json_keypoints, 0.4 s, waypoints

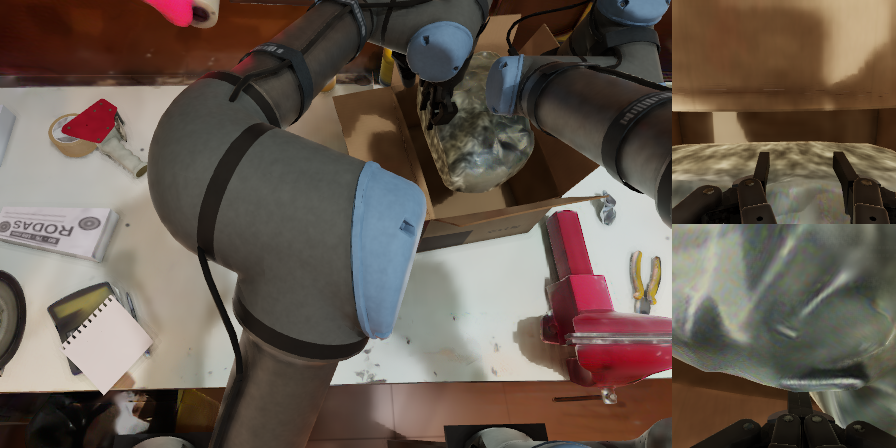R 637 -403 241, 22 -1 -97, 89 40 20, 1. L 639 -203 231, -1 0 -100, 99 17 0, 45. Camera 72 8 908, 44 -3 -90, -2 -100 2
{"right": {"points": [609.8, -401.4, 357.5, 627.4, -406.8, 238.5, 646.1, -398.4, 242.7]}, "left": {"points": [639.2, -203.3, 350.8, 670.7, -197.3, 230.7, 606.5, -208.2, 231.0]}}

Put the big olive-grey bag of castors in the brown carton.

{"right": {"points": [610.9, -397.6, 332.6, 628.7, -401.7, 213.5, 647.1, -393.3, 217.8]}, "left": {"points": [637.7, -207.9, 327.0, 669.7, -203.2, 206.8, 604.8, -213.9, 207.1]}}
